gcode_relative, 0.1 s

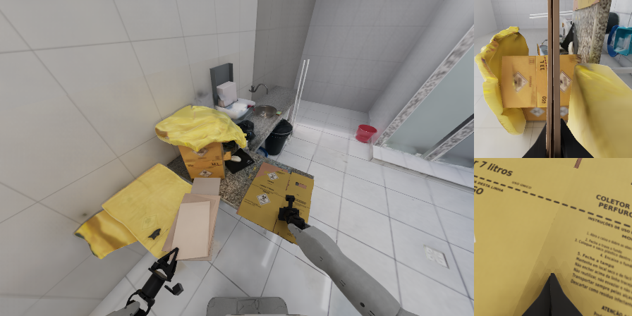R 544 -220 21, 70 -8 -71, -12 -99 -1, 0. L 310 317 125, 90 -44 0, 0 1 -100, 7. Base. Camera 155 60 823, 72 0 -70, 0 -100 0

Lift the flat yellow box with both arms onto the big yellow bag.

T1 G91 G1 X-6.6 Y-3.1 Z0.0 A0.0 B0.2 C0.2 S0.0
T2 G91 G1 X0.5 Y12.2 Z1.3 A0.3 B0.0 C0.4 S0.0
